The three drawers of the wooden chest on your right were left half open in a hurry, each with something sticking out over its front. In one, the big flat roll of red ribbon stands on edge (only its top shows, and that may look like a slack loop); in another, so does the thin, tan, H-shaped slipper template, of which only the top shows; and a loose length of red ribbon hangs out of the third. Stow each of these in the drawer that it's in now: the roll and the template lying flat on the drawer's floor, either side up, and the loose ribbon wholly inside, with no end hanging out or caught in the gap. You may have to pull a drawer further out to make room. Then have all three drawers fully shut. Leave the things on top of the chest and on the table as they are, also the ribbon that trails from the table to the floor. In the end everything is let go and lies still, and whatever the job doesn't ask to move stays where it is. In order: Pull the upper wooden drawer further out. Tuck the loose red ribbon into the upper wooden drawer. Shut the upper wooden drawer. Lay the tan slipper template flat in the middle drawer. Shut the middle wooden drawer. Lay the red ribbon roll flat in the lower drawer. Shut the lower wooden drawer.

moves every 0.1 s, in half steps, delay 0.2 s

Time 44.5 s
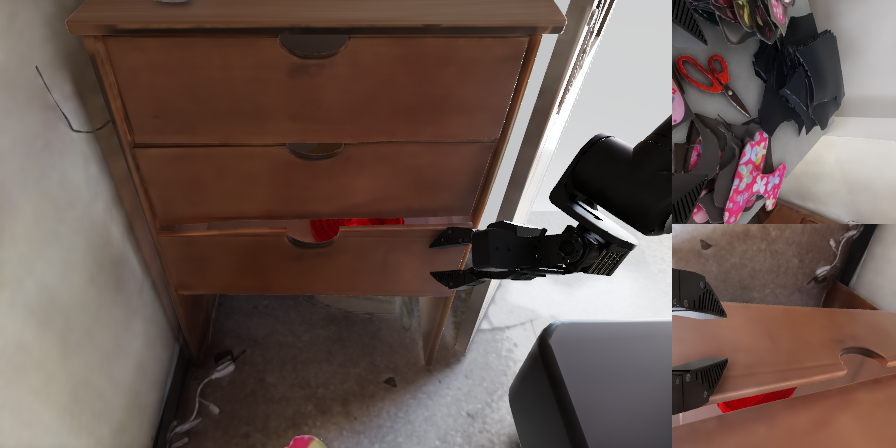C546 R542656383448570549502443582039e626546375 L535555197427559534541500591108e653538212

R501498536502508502500
R503498530504506500500
R505498528504504500500
R505498528
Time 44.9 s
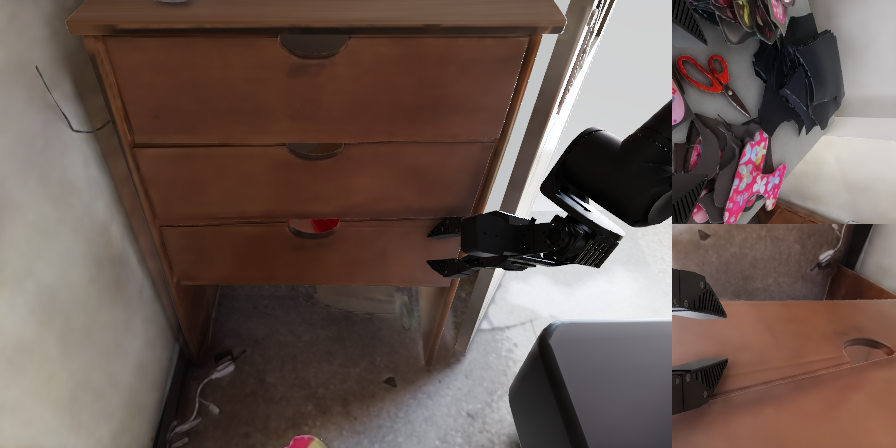C546 R542656387450570551507444583039e625546376 L535555197427559534541500591108e653538212

R503498528506502498500
R503498528506502498500
R505498528506502498500
R505498528
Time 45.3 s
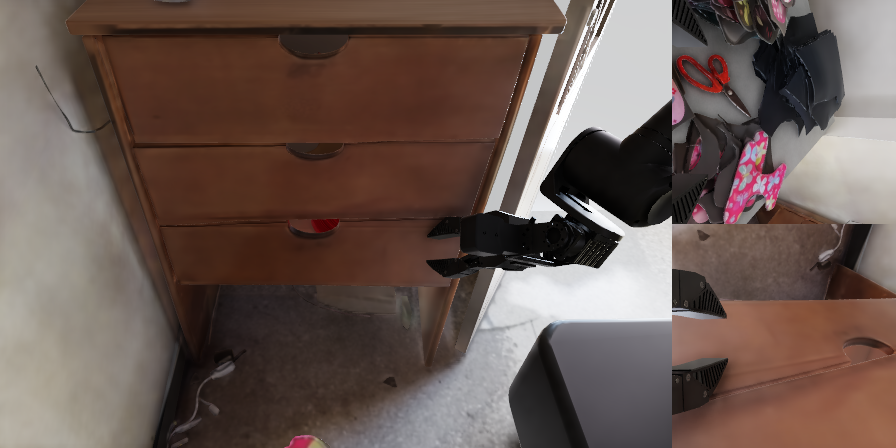C546 R542656387450570551507444583038e625546376 L535555197427559534541500591108e653538212

R505498528
R504494514504498500500
R504490498502494502500
R503482470500486506500
R501478442496478506500
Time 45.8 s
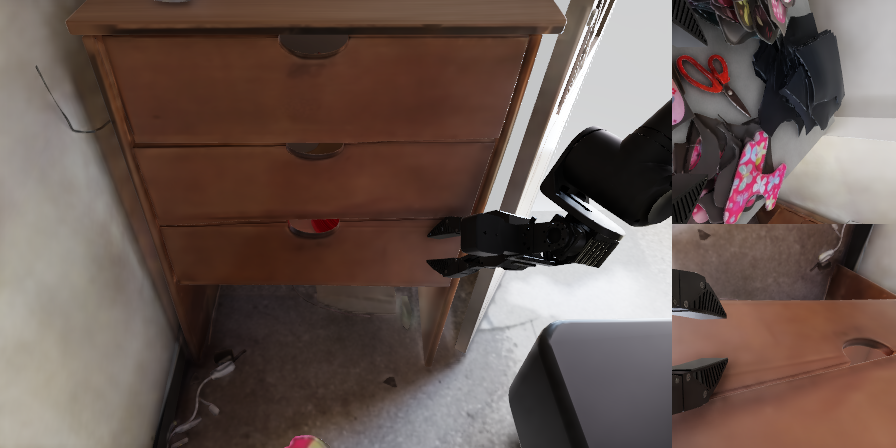C546 R542655387449570551506444583038e626546377 L535555197427559534541500591108e653538212

R500468420494476506515
R500460418496476506515
R499462426496480506523
R501466438496482506516e510494524
